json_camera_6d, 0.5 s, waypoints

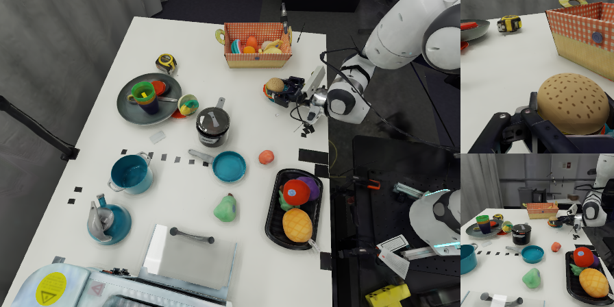R 166 -260 1000, -81 -38 44, 55 -74 38, 66. Camera 832, 0 -44 -90
{"arm": {"position": [0.166, -0.260, 1.000], "rotation": [-0.182, -0.556, -0.811, 0.554, -0.740, 0.382], "gripper": 0.066}}

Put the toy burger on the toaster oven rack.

{"arm": {"position": [0.157, -0.260, 0.945], "rotation": [-0.217, -0.521, -0.825, 0.393, -0.821, 0.415], "gripper": 0.040}}
